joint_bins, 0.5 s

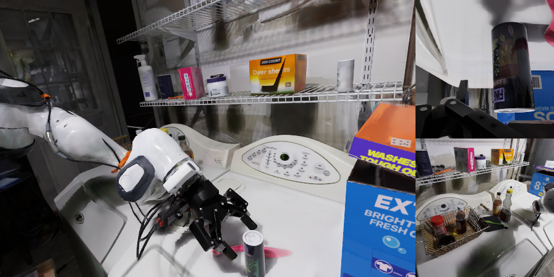R joints 76 72 -68 -146 65 166 39, 456 -238 76, 16 -76 -63, 98 21 0, 88. Camera 198 -479 417, 60 75 -29, 75 -65 -12

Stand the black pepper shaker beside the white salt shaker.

116 125 133 133 131 135 120 255
